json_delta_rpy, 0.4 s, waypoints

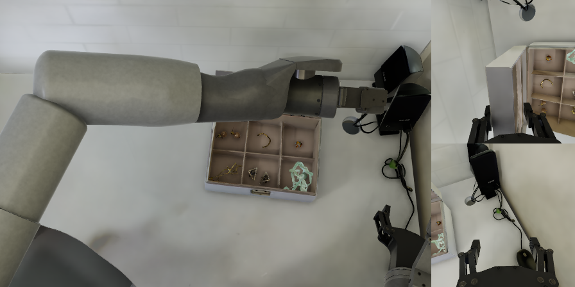R 467 -223 213, 80 11 -59, 14 -99 0, 72. L 585 51 213, 42 12 -90, -82 -38 -44, 46. Camera 156 -27 1119, 27 16 -95, 51 -86 0

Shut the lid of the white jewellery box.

{"left": {"position": {"x": -53.9, "y": -21.5, "z": -11.3}, "rotation": {"roll": 4.4, "pitch": -6.1, "yaw": -0.5}}}
